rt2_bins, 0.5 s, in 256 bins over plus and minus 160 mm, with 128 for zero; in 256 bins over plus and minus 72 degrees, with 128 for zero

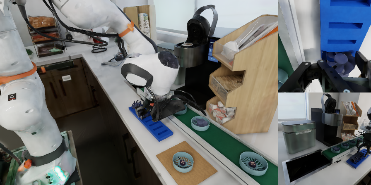R 406 -36 32, 2 48 -88, -100 4 0, 50. Camera 95 -566 488, 41 77 -48, 85 -52 -10

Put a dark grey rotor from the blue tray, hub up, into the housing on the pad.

0 127 123 171 124 128 128 225
